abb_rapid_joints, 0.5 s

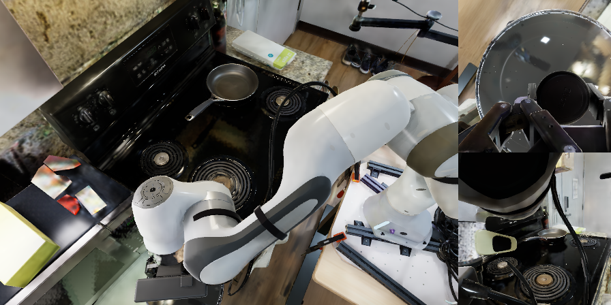R joints 31 32 18 -89 9 123 98, 451 551 147, -18 25 -95, 82 57 0, 55. Camera 312 557 882, 27 -46 -85, -86 -51 0
MoveAbsJ [31.4,31.9,17.6,-89.0,9.4,123.0,97.6], vmax, fine, tool0;
g_MoveTo 55.3;

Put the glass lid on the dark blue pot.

MoveAbsJ [31.6,32.6,17.4,-89.2,9.3,123.9,97.4], vmax, fine, tool0;
g_MoveTo 15.5;
